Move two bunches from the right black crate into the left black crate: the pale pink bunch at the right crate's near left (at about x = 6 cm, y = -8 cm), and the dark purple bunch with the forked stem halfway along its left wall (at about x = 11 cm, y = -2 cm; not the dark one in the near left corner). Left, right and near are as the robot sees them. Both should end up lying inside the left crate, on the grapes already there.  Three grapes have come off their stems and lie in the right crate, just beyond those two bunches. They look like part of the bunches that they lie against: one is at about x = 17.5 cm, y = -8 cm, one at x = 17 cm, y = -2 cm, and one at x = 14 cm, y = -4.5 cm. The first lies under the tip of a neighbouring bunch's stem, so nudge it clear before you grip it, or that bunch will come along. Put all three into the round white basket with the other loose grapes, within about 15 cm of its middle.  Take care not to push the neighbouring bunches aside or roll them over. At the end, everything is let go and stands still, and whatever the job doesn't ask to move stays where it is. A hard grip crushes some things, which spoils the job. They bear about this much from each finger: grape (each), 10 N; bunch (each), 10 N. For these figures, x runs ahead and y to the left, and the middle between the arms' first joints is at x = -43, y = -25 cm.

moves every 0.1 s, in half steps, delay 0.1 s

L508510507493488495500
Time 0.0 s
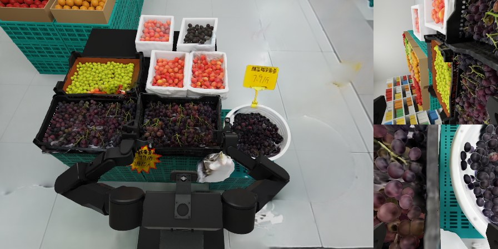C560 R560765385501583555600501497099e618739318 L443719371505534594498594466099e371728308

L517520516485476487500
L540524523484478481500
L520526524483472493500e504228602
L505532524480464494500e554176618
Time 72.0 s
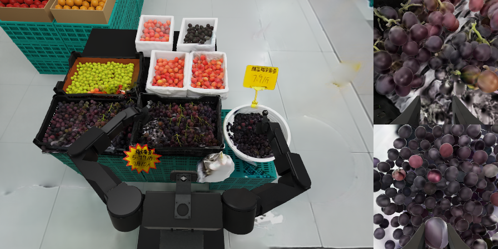C560 R621783405494589544600507500019e631723308 L452769418544581540567501425031e385712339

R514528493497502493500 L503526505
R513524496497504495500 L503524505
R511524495496504495500 L504524505
R513524494496502495500 L504526503
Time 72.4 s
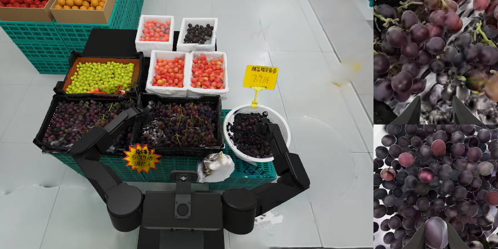C560 R623786405498590544600503498019e630724309 L453772420544581540567501426031e387714340

R515524495497502495500 L505526502497498504500
R513518496497504495500 L503522501
R508516494 L504516498
R502512495 L499512498
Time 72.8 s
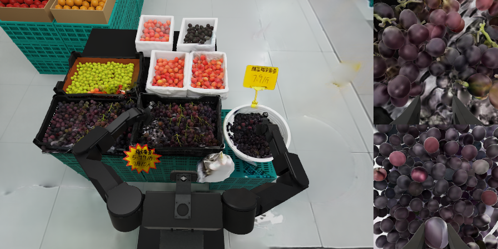C560 R624788405500590544600501497019e630725309 L454774420543581540567501426031e388715341

R502510495 L499512498
R504510494 L499512498
R504510494 L499512498
R503508496 L499508498
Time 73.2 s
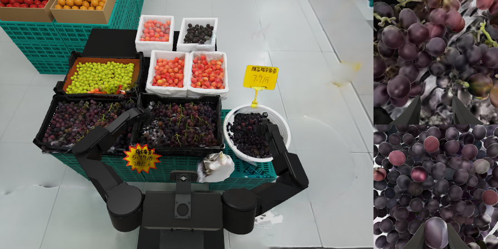C560 R624789405501590543600501497019e629725309 L454775420543581540567501426031e389715341

R504504498 L502504499
hold
hold
hold
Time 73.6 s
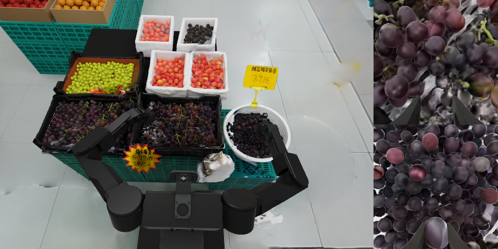C560 R624790405501590543600500497019e629725309 L454775420542582539567501426031e389715342

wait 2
R500522500 L509520509
R499544498 L518538520
R497540495 L518534514
R497538495 L516530510
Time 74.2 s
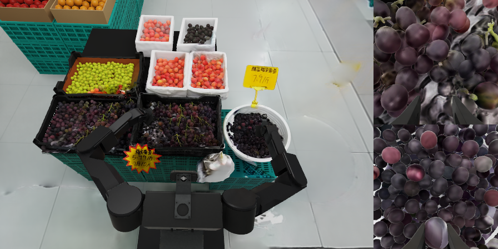C560 R624794405501590543600500497019e628727310 L457780422542582539567501426031e392717344

R503528501 L511524515
R503532501 L509530518
R499526498 L512522507
R499518498 L507516505
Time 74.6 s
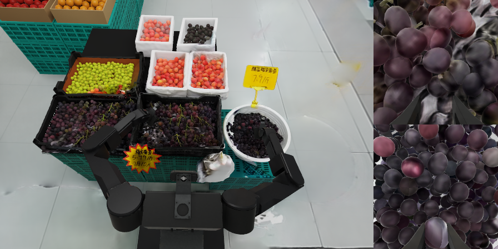C560 R624801404501591542600500496019e627729311 L460785425542582539567501426031e396719347

R500514500 L503512507
R502516499 L506516508
R499514498 L511514504
R500512500 L509512505
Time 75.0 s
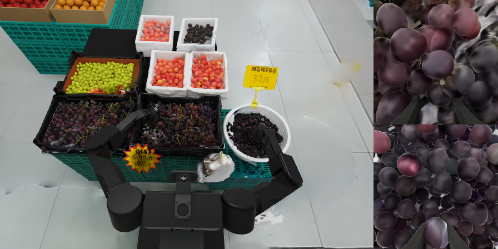C560 R625803405501591542600500496019e626730312 L460787426542582539568501426031e398720348

R498514501 L505510506
R500516500 L507514505
R499514498 L508512503
R499508498500500500517 L504510500
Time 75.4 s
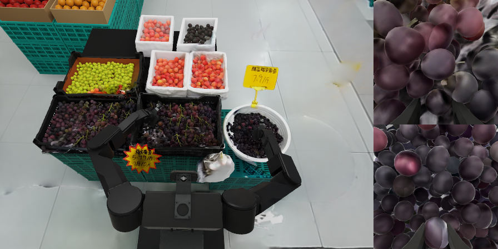C560 R624805405501591542600500496019e625731312 L461789427542582539567501426031e400721349

R500502500500498500517 L502506499
R498500501501498502512 L502506499
L502504499
L502504499
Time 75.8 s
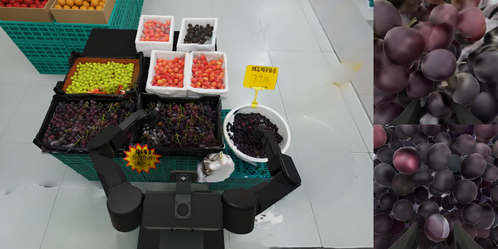C560 R624806404501591542600500497035e625731312 L461789427542582539568501426031e400722349

L502504499
hold
L501504497500500500495
L501502497500500500495
L501502497500502500495
L501496502500500500495
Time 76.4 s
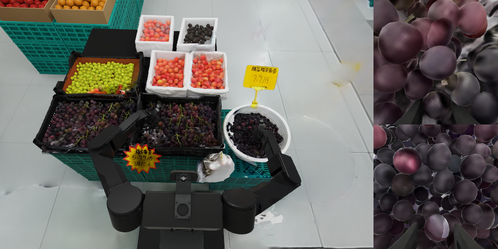C560 R624806404501591542600500497035e625731312 L462791427542582539567501426026e401722349

L500492504500500500495
L500492504502500499495
L500492504502500499495
L500492504500500500495
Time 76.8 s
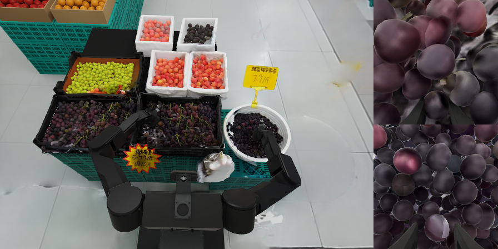C560 R624806404501591542600500497035e625731312 L462791427542582539567501426019e401722349

L499492503500500500495
L499494503500500500495
L499494503502500499495
L499494503502500499508
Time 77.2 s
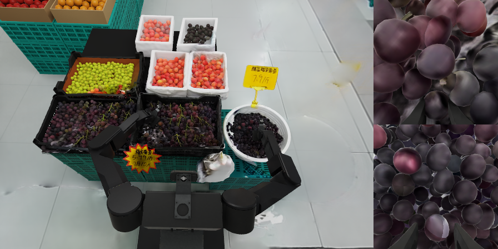C560 R624806404501591542600500497035e625731312 L462791427542582539567501426019e401722349

L499496503
hold
L499496503
L499496503
L499496503
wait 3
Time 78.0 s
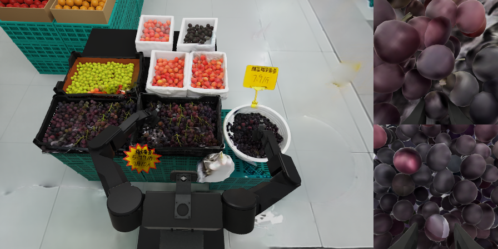C560 R624806404501591542600500497035e626731312 L462791427542582539567501426019e401722349

R502474499 L495496494
R502446499 L487496486
R488422503504496505505 L481492483
R474410510508492512505 L481490478
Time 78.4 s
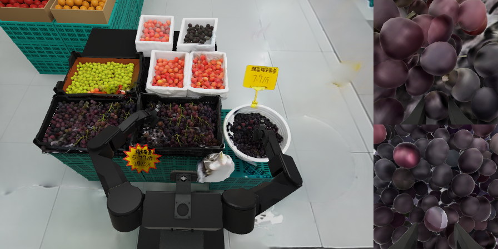C560 R625803402500592540600501497036e627730311 L460790426542582539567501426019e400721348

R465416515509490514500 L491490480
R462418514508488516500 L496482478
R461418507506488517500 L495476476
R469418508507490514500 L493470477
